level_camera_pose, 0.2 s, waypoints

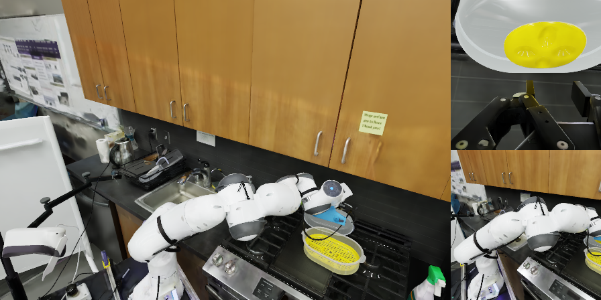R 530 797 1040, 33 71 62, -88 -1 48, 47. Camera 1145, 0 42 91, 100 0 0
R632699510533571562412499548047

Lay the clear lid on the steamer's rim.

R635706512534571562413499549046
